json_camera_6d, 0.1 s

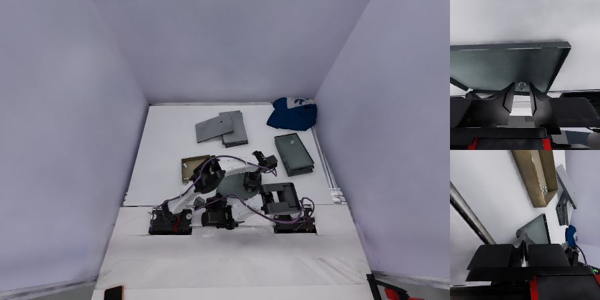R -40 235 954, -38 -44 81, 31 -89 -34, 0. L 134 204 975, -4 51 86, 99 16 -5, 35. Camera 969, 0 -50 -87
{"right": {"position": [-0.040, 0.235, 0.954], "rotation": [-0.873, -0.124, -0.471, 0.309, -0.888, -0.339], "gripper": 0.000}, "left": {"position": [0.134, 0.204, 0.975], "rotation": [0.167, -0.843, 0.511, 0.985, 0.164, -0.051], "gripper": 0.035}}

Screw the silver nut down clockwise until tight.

{"right": {"position": [-0.036, 0.235, 0.956], "rotation": [-0.882, -0.117, -0.457, 0.296, -0.891, -0.344], "gripper": 0.000}, "left": {"position": [0.134, 0.206, 0.978], "rotation": [0.172, -0.843, 0.510, 0.984, 0.175, -0.044], "gripper": 0.034}}
